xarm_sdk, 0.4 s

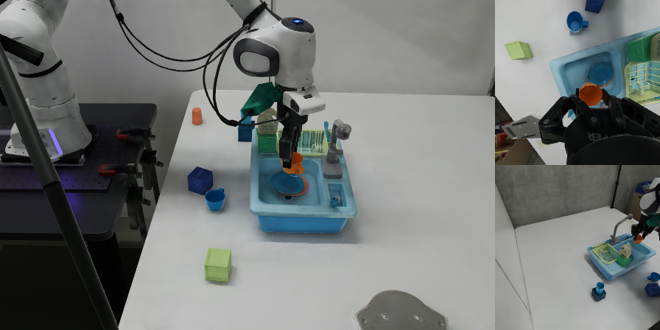R 622 -110 184, 0 0 -100, 30 95 0, 55. Camera 536 -1041 846, -2 81 -59, 100 2 0
arm.set_servo_cartesian([621.7, -110.4, 183.6, 179.8, 0.2, 162.6])
arm.set_gripper_position(536)

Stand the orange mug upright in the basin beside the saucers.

arm.set_servo_cartesian([652.4, -124.9, 156.2, 179.8, 0.2, 164.1])
arm.set_gripper_position(152)
